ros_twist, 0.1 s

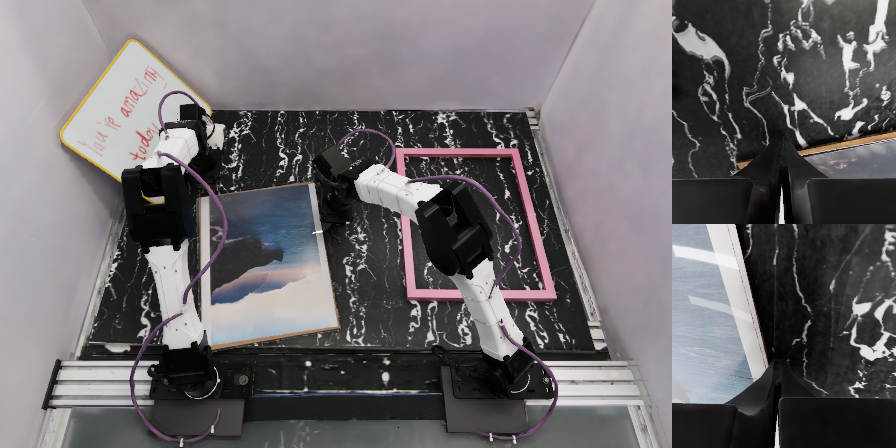R 370 55 16, 24 29 -93, 3 -96 -29, 0. L 483 350 21, 31 -2 -95, -9 -100 -1, 0. Camera -189 33 957, 51 0 -86, 0 -100 0

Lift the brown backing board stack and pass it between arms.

right_twist: {linear: {x: -0.008, y: 0.012, z: 0.021}, angular: {x: 0.02, y: -0.04, z: 0.05}}
right_gripper: {position: 0.000}
left_twist: {linear: {x: 0.000, y: 0.000, z: 0.000}, angular: {x: 0.00, y: 0.00, z: 0.00}}
left_gripper: {position: 0.000}
